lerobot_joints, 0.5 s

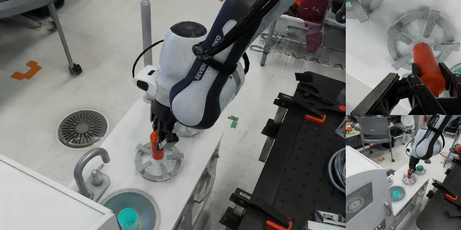R joints -16 66 11 -102 -9 175 -50, 609 0 98, 14 15 -98, -74 67 0, 34. Camera 309 438 820, 33 -56 -76, -86 -50 0
{"j1.pos": -15.7, "j2.pos": 66.1, "j3.pos": 11.5, "j4.pos": -102.5, "j5.pos": -9.2, "j6.pos": 174.6, "j7.pos": -49.6, "grip.pos": 38}

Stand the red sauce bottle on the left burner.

{"j1.pos": -15.7, "j2.pos": 68.2, "j3.pos": 11.4, "j4.pos": -100.2, "j5.pos": -9.4, "j6.pos": 174.0, "j7.pos": -49.9, "grip.pos": 0}
